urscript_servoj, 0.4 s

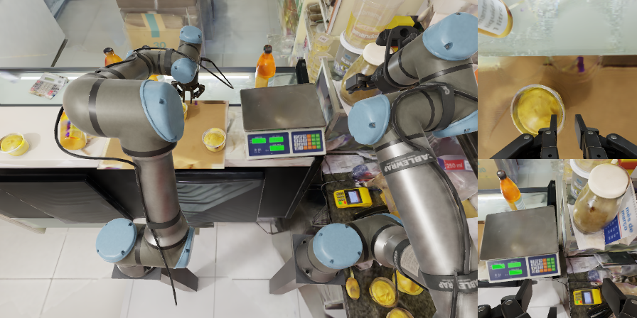R joints -74 -53 -111 -78 82 14, 371 -376 424, 50 -2 -87, -1 -100 2, 88. L joints -92 -115 -92 -65 102 -4, 617 201 107, -1 19 -98, 3 -98 -19, 26. Camera -170 -32 956, 51 1 -86, 2 -100 1
servoj([-1.2881, -0.9316, -1.9397, -1.3604, 1.4369, 0.2463]) # right
rq_move(0) # right
servoj([-1.6049, -2.0101, -1.6065, -1.1375, 1.7743, -0.0756]) # left
rq_move(179) # left

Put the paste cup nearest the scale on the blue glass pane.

servoj([-1.5887, -2.0342, -1.6924, -1.0250, 1.7750, -0.0588]) # left
rq_move(180) # left
